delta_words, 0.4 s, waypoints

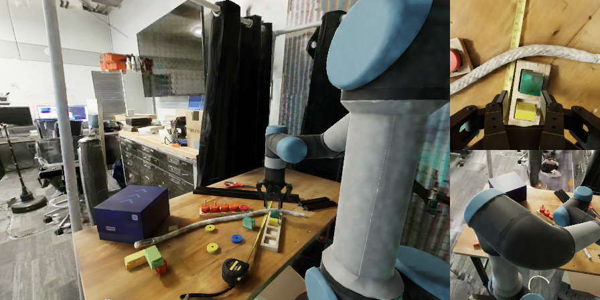R 182 392 709, 0 100 -1, 98 0 -18, 40. Camera 461, 0 24 97, 100 1 0

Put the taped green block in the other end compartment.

R left 67 up 17 near 30 ccw 50 open 1
